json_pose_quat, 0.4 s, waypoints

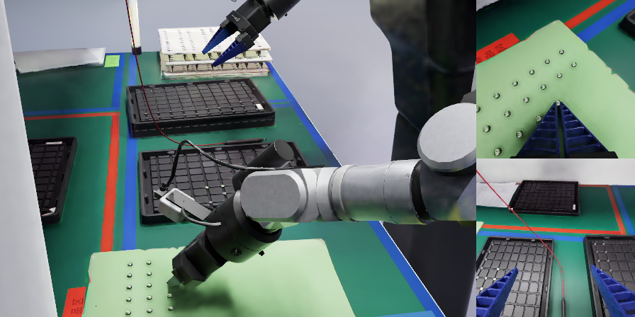R 328 -386 230, 81 11 -58, 12 -99 -2, 103. L 451 121 11, 57 -42 -70, -60 -80 0, 7. Camera 467 914 616, -14 -89 -44, -99 15 0
{"right": {"position": [0.328, -0.386, 0.230], "rotation": [0.036, -0.888, -0.048, -0.457], "gripper": 0.103}, "left": {"position": [0.451, 0.121, 0.011], "rotation": [0.120, 0.876, -0.291, 0.365], "gripper": 0.007}}

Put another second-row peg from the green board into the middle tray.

{"left": {"position": [0.451, 0.123, 0.014], "rotation": [0.119, 0.877, -0.287, 0.365], "gripper": 0.000}}
